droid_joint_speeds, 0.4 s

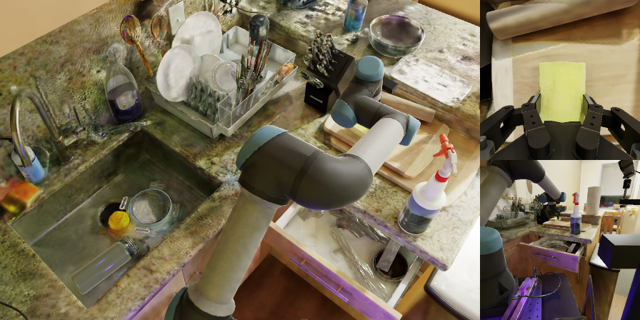R joints -211 -47 66 -129 -93 9, 778 -330 243, 25 -22 -94, -65 -76 0, 56. Camera -217 -4 1247, 62 6 -78, 10 -100 0

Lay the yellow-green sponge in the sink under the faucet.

[0.11, -0.24, 0.23, 0.02, 0.03, -0.08, 0.81]
